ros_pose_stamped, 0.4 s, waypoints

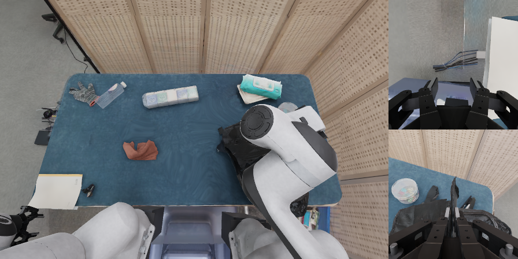R 327 -323 311, 16 -67 -73, -94 -33 11, 6. L -14 615 65, -7 0 -100, 99 8 -7, 50. Camera 134 2 851, 36 2 -93, 8 -100 0
right_pose: {position: {x: 0.3273, y: -0.3229, z: 0.3108}, orientation: {x: 0.770, y: -0.520, z: 0.271, w: 0.252}}
right_gripper: {position: 0.0057}
left_pose: {position: {x: -0.0136, y: 0.6148, z: 0.0653}, orientation: {x: -0.679, y: -0.733, z: 0.025, w: 0.026}}
left_gripper: {position: 0.0500}

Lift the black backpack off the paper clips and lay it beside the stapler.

right_pose: {position: {x: 0.3154, y: -0.3403, z: 0.2879}, orientation: {x: 0.782, y: -0.500, z: 0.274, w: 0.252}}
right_gripper: {position: 0.0000}
left_pose: {position: {x: -0.0134, y: 0.6150, z: 0.0653}, orientation: {x: -0.679, y: -0.733, z: 0.025, w: 0.026}}
left_gripper: {position: 0.0502}
